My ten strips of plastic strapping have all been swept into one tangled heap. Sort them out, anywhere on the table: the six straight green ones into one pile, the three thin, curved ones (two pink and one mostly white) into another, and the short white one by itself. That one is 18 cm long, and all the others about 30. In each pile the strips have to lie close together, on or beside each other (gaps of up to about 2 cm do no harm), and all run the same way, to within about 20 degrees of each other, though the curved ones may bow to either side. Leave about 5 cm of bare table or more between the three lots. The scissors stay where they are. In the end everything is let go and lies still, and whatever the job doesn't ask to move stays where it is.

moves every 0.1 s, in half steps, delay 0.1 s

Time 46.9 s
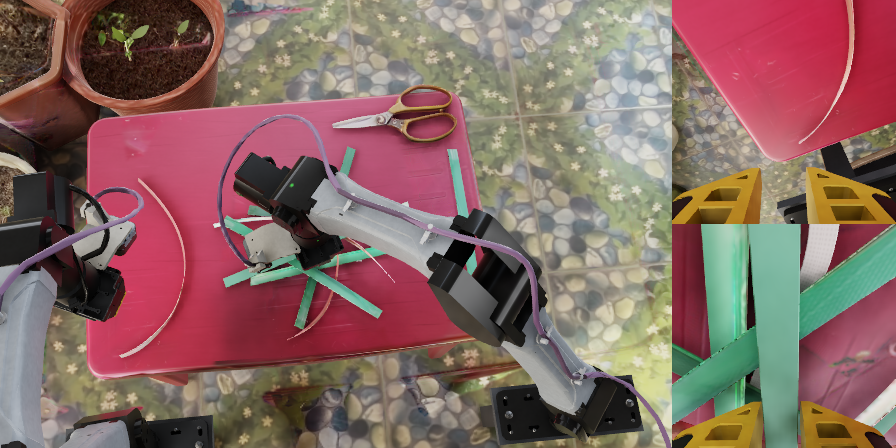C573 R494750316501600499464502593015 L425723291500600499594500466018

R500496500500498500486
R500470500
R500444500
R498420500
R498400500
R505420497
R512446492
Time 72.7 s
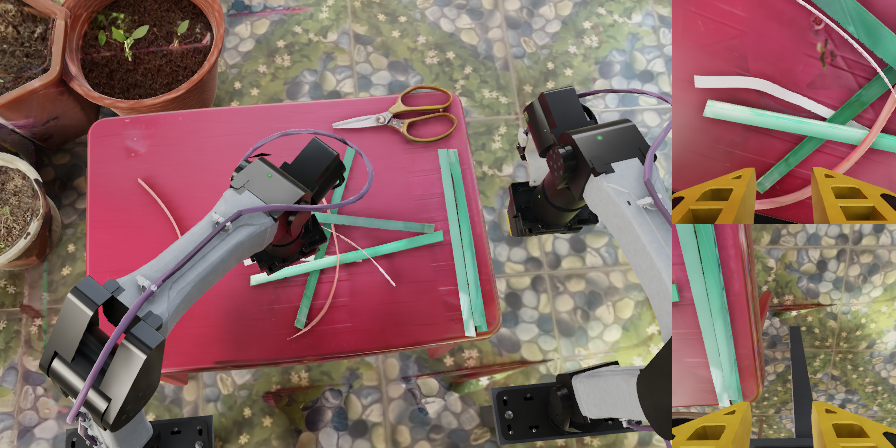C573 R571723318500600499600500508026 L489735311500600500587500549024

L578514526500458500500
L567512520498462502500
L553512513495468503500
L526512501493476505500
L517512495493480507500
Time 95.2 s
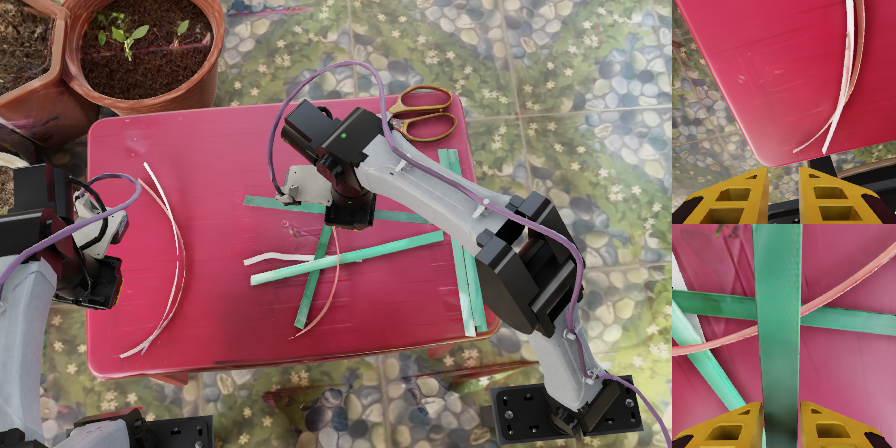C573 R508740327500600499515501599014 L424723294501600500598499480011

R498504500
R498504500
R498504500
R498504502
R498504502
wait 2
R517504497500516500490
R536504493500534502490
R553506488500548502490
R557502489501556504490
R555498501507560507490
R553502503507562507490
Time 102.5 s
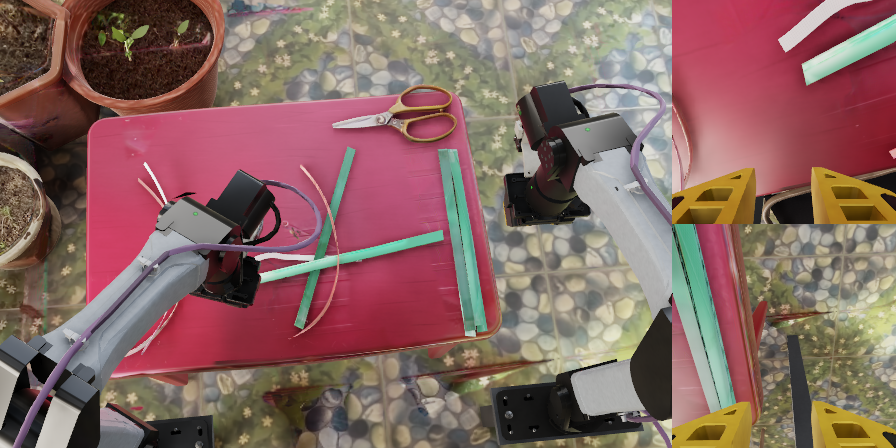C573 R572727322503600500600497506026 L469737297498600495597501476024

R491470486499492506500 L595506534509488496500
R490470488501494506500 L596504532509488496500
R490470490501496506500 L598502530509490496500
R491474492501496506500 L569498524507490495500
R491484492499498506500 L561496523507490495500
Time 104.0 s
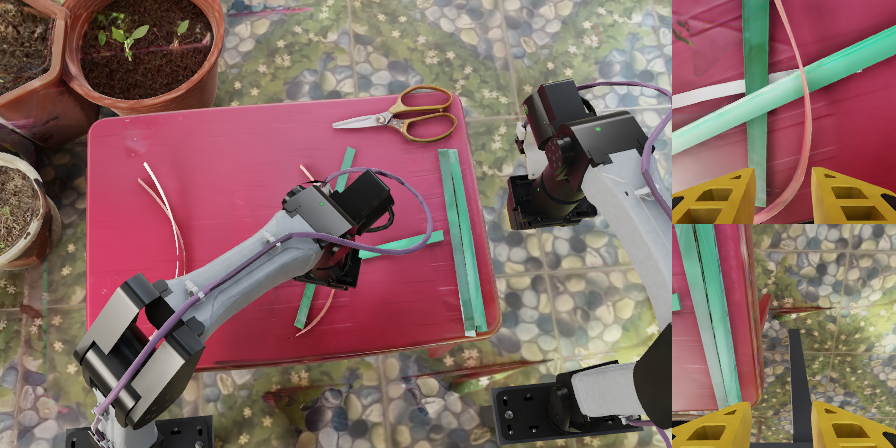C573 R571723320500600499600500509026 L500741304501600500598499479024

L518492500
L513492498
L507492497
L501494496
L499494496
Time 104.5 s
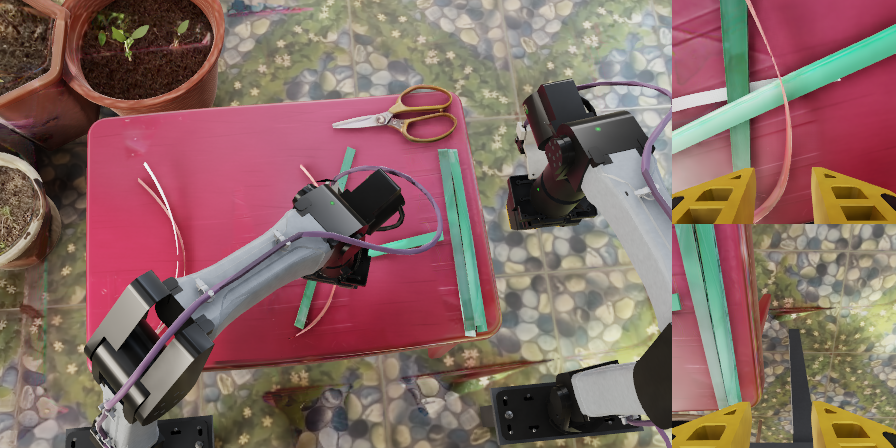C573 R571723320500600499600500509026 L503741305502600500598498479024

L498494498
L498494498
L498496498
hold
hold
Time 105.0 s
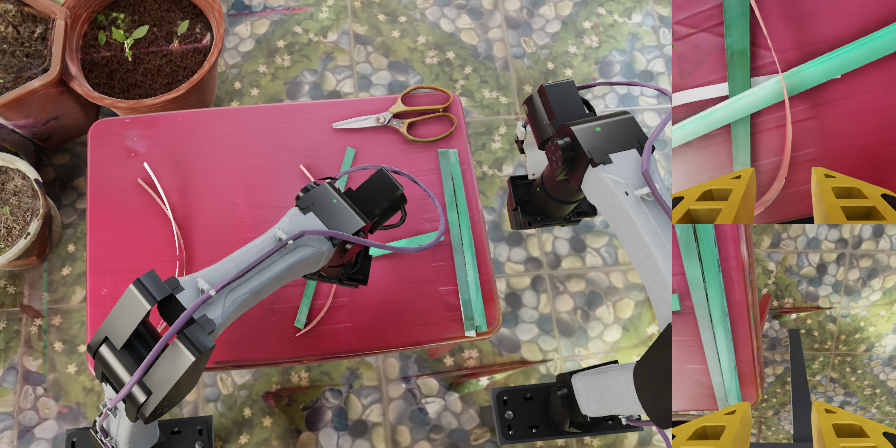C573 R571723320500600499600500509026 L503740304500600499598500481024

hold
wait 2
L502518500
L504536499
L504536499
L504544499
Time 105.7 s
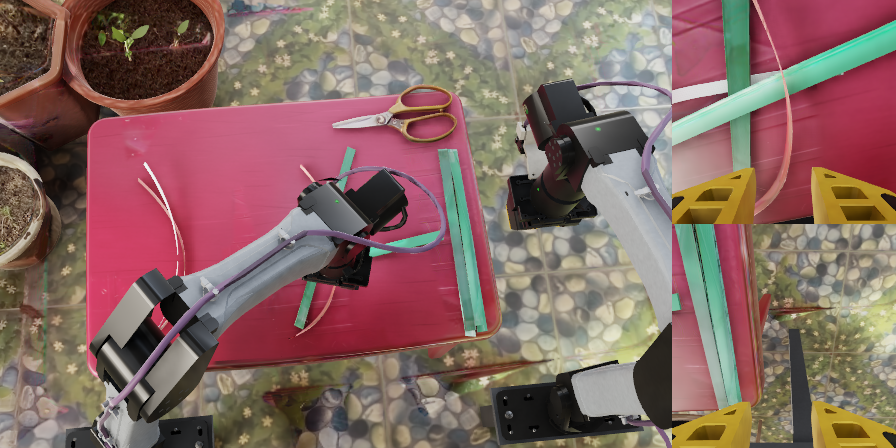C573 R571723320500600499600500509026 L503741304499600498598501481024

L506544501
L507544504
L507540504
L505536503
L505532503503500495500
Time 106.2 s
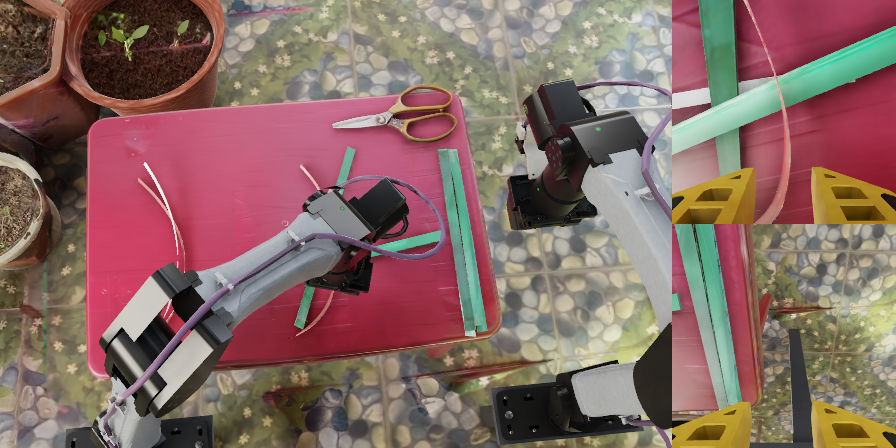C573 R571723320500600499600500509026 L503747303498600497598501481024

L503532505
L503532505
L504532503
L504526503
L504520503
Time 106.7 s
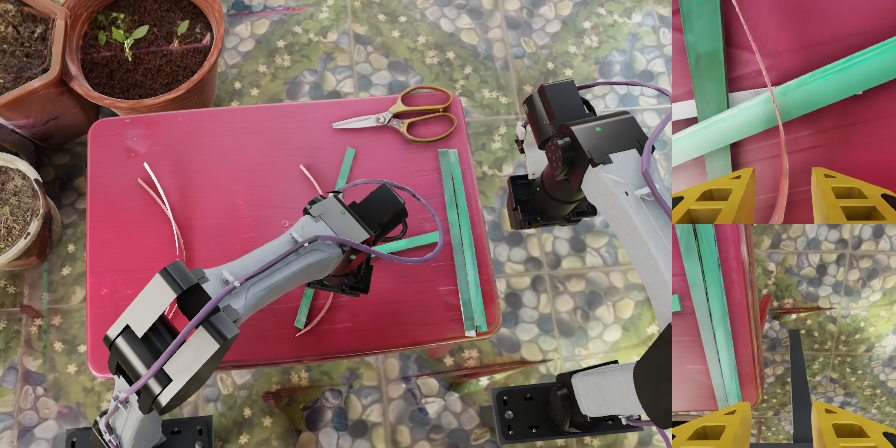C573 R571723320500600499600500509026 L503751303499600498598501481024

L502516502
L502514502
L500514500
L500514500
L500512500
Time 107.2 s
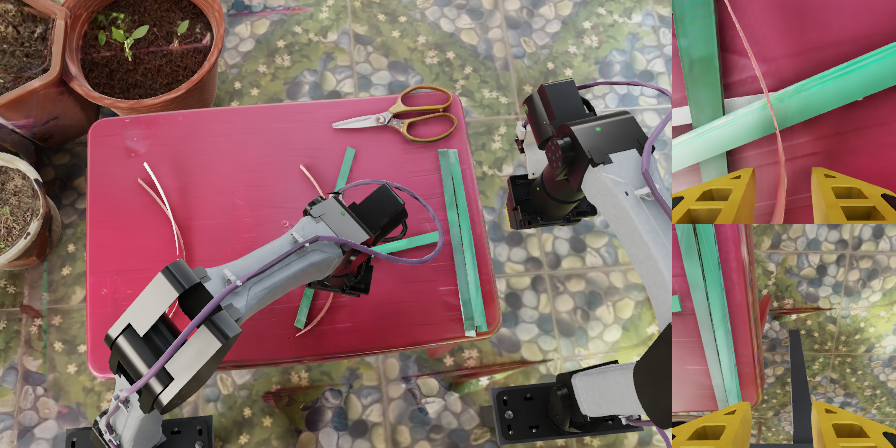C573 R571723320500600499600500509026 L503752303499600498598501481024

L502506502
L503502505
hold
hold
hold
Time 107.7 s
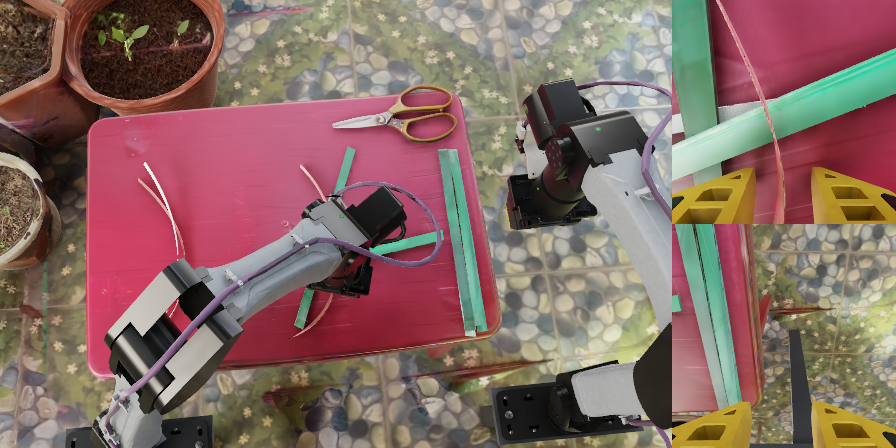C573 R571723320500600499600500509026 L504753304500600499598500481024

hold
L498500500500500502476
L498500500500500502476
L498500500500500502494
hold
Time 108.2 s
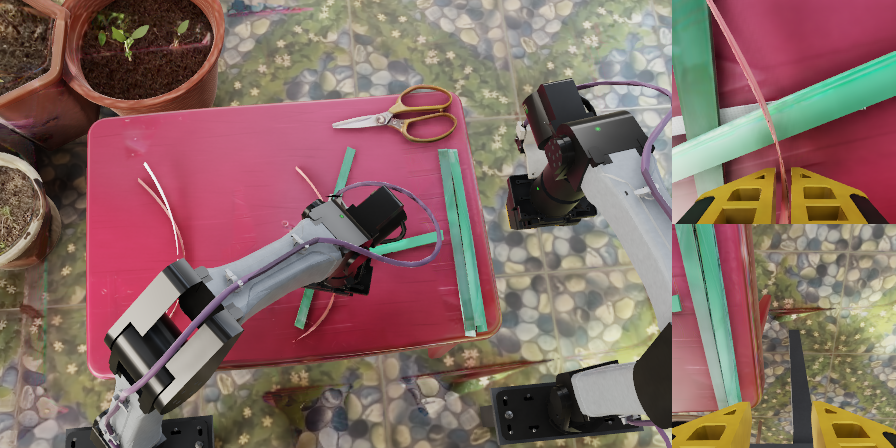C573 R571723320500600499600500509026 L504753304500600500598500480003

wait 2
L501476496
L500454498
L500432498
L500416498
L499428496
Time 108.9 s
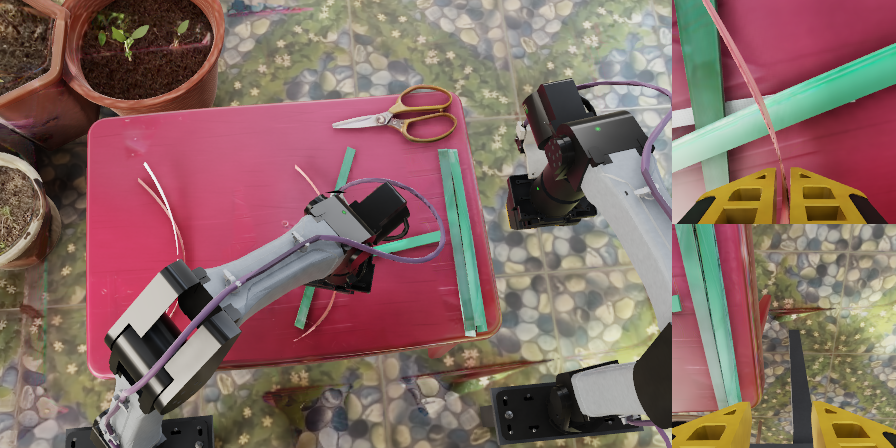C573 R571723320500600499600500509026 L504749304499600499598501480002

L495444495
L495456495
L498458498
L502458500505500495499
L504458503506500493499
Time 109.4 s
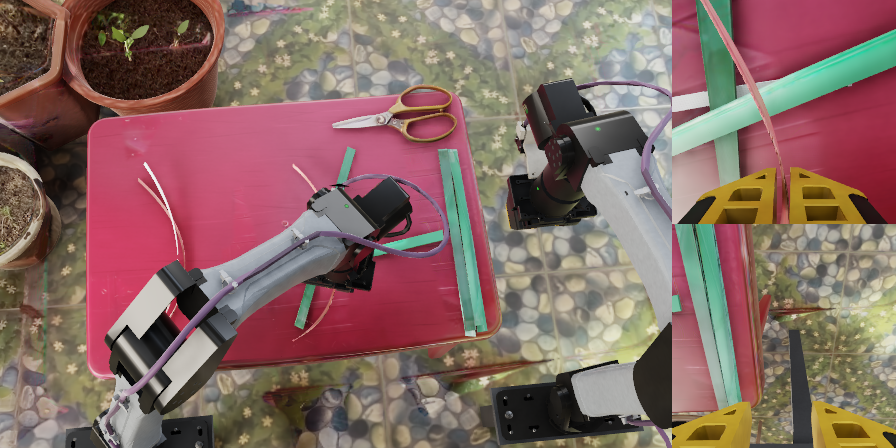C573 R571723321500600499600500509026 L503746304497600497598503480002

L504460503506500493499
L504470503503500495499
L502486500
hold
L498506498
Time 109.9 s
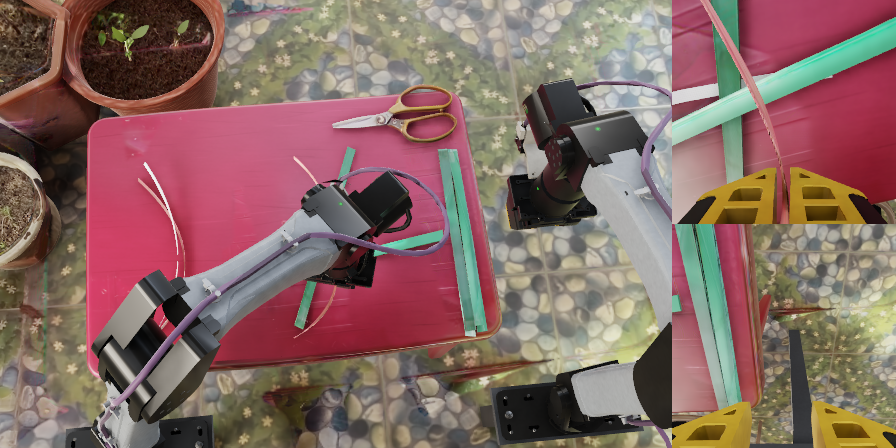C573 R571723321500600499600500509026 L504741304500600500598500480002

L498506500
L500506500
L500506500
L500506500
L500506500
L500506500
L500506500
L500506500
L470506498
L442504496500498500499
L416504493500496500499
L412490502505496495499
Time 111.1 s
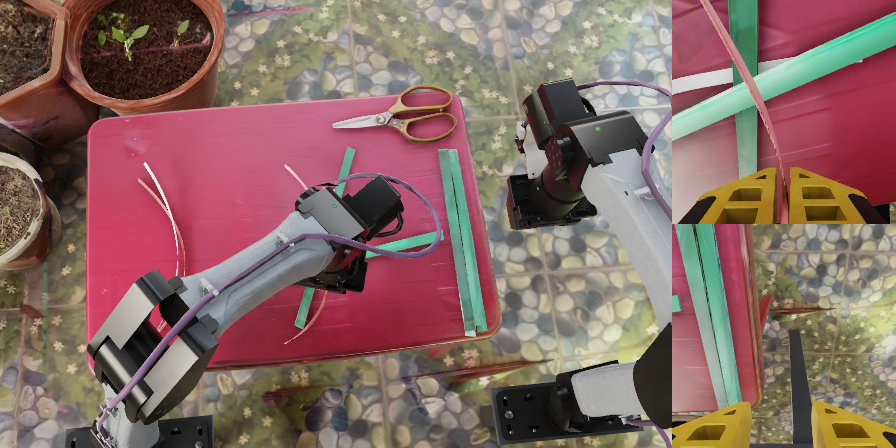C573 R571723321500600499600500509026 L498743302497600496598503481002

L420482510510498492499
L424486511512500490499
L423492509510502492499
L419496508509502494499
L419496508509502494499
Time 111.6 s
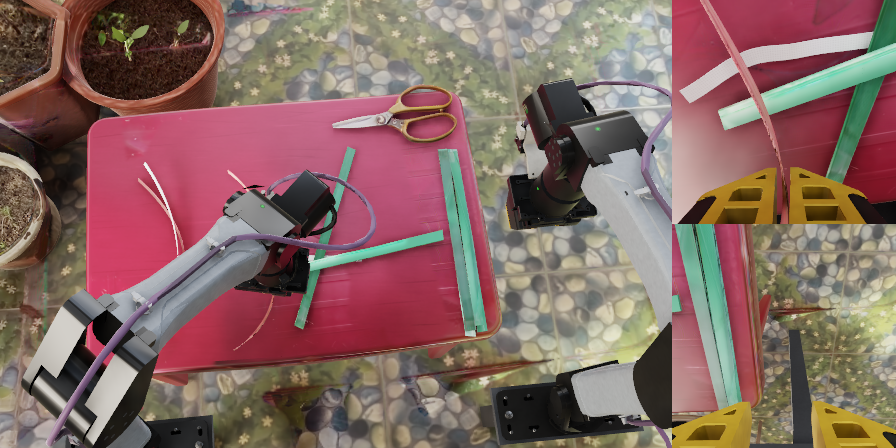C573 R571723321500600499600500509026 L479741301498600495599502487002

L419496506509504496499
L419496506509504496499
L419498506509504496499
L419502506509504496499
L425504505509506498499
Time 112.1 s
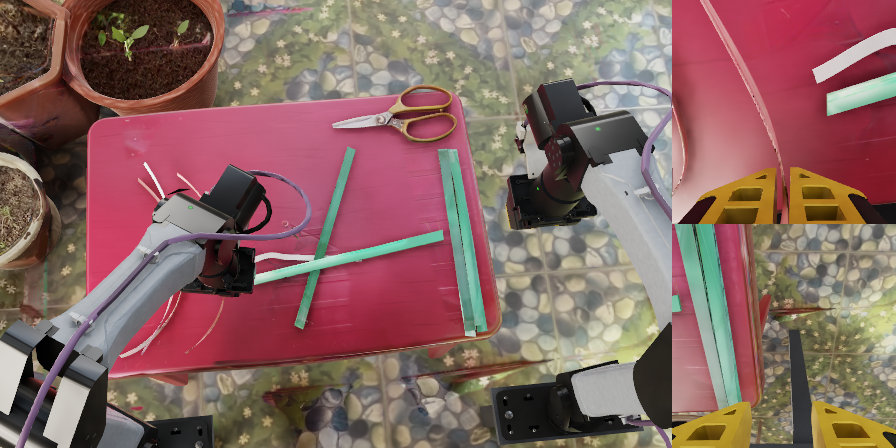C573 R571723321500600499600500509026 L462740300499600496600501491002

L445504507511508498499
L460514506511508498499
L470522508511508498499
L472526509509506498499
L477524512511506498499
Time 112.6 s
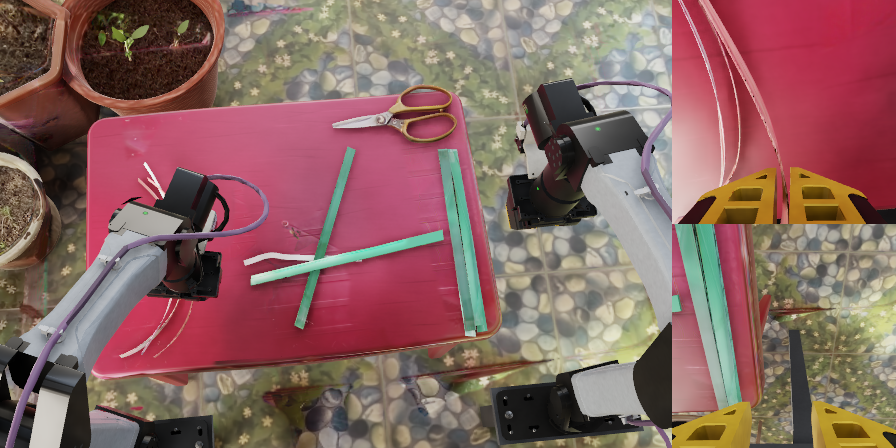C573 R571723321500600499600500509026 L451742299499600495600500491002

L481520512511506498499
L487516512510506500499
L493516513510504500499
L495518513508504500499
L496522511508502500499
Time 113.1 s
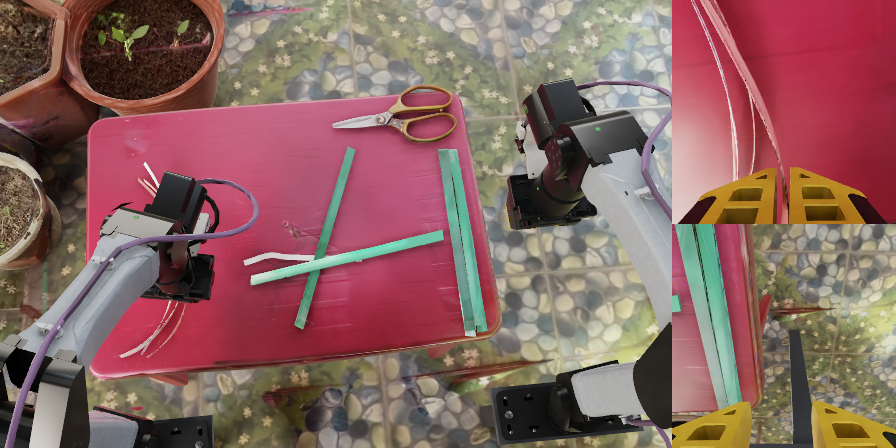C573 R571723321500600499600500509026 L449745299500600497599500490002

L494526509506502499499
L494524507
L494518507
L496516507
L495516505
